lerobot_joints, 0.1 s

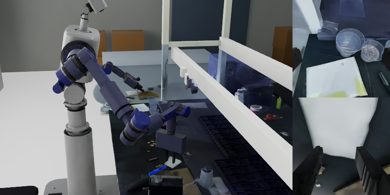R joints -40 49 36 -97 54 91 -7, 432 -349 8, 0 0 -100, 77 -64 0, 32. L joints 95 88 -75 -129 14 61 -15, 378 424 131, 78 -1 -62, 0 -100 2, 82. Camera 122 -1766 869, 12 93 -34, 99 -13 0
{"right_j1.pos": -39.9, "right_j2.pos": 48.9, "right_j3.pos": 35.8, "right_j4.pos": -97.1, "right_j5.pos": 53.9, "right_j6.pos": 90.9, "right_j7.pos": -6.6, "right_grip.pos": 38, "left_j1.pos": 95.4, "left_j2.pos": 87.9, "left_j3.pos": -74.9, "left_j4.pos": -128.8, "left_j5.pos": 14.0, "left_j6.pos": 61.5, "left_j7.pos": -15.0, "left_grip.pos": 100}

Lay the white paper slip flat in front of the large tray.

{"right_j1.pos": -40.2, "right_j2.pos": 48.8, "right_j3.pos": 35.7, "right_j4.pos": -97.0, "right_j5.pos": 53.8, "right_j6.pos": 90.6, "right_j7.pos": -6.6, "right_grip.pos": 87, "left_j1.pos": 95.4, "left_j2.pos": 87.9, "left_j3.pos": -74.9, "left_j4.pos": -128.8, "left_j5.pos": 14.0, "left_j6.pos": 61.5, "left_j7.pos": -15.0, "left_grip.pos": 99}
